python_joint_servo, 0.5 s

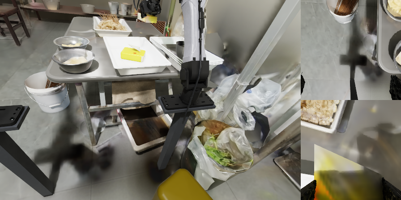R joints 2 124 111 -30 -2 -15, 599 -278 189, 73 6 -68, 23 -96 17, 63. L joints 13 77 98 -85 6 10, 271 358 312, 45 0 -90, 2 -100 1, 94. Camera -334 -31 342, 71 -28 -64, -26 -96 13
right.servo_j([0.043, 2.167, 1.945, -0.520, -0.030, -0.255])
right.gripper.move(0.063)
left.servo_j([0.224, 1.344, 1.707, -1.477, 0.100, 0.169])
left.gripper.move(0.094)

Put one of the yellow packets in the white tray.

right.servo_j([0.195, 2.016, 1.706, -0.511, 0.202, -0.015])
right.gripper.move(0.058)
